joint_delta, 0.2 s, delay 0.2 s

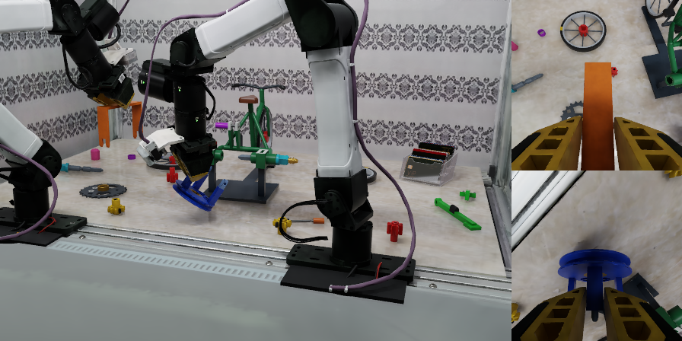R joints 77 98 73 -56 12 -64, 114 20 98, 24 10 -97, 62 75 23, 14. L joints -18 49 52 -54 -4 -7, 233 243 205, 62 -11 -78, -15 -99 2, 26. Camera -865 -412 398, 92 29 -27, 30 -95 1

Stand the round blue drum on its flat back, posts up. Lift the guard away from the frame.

R574630594362703499486 L729471391563367339474
